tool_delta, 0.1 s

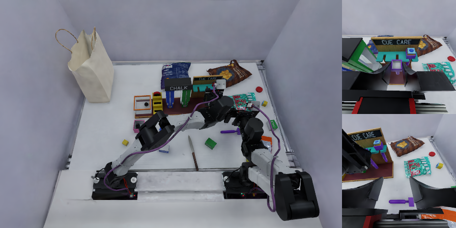R 317 819 482, -4 16 99, 99 12 2, 80. L 193 792 579, -6 13 99, 100 0 6, 31. Camera 954, 0 87 49, 100 0 0

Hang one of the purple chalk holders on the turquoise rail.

R500500500 L501500501500501500487
